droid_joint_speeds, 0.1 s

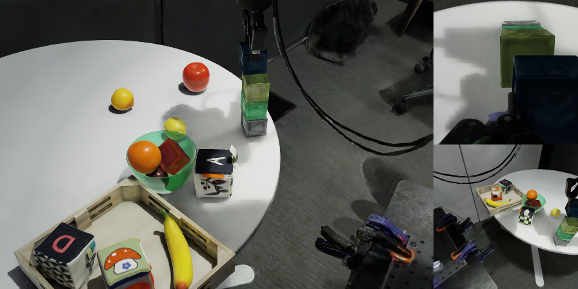R joints -36 27 6 -101 -4 129 -65, 573 -335 240, 1 -2 -100, -62 79 -2, 52. Camera 149 545 830, 38 -64 -66, -86 -51 0

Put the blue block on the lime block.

[-0.03, 0.06, -0.01, 0.02, 0.00, 0.03, -0.08, 0.85]
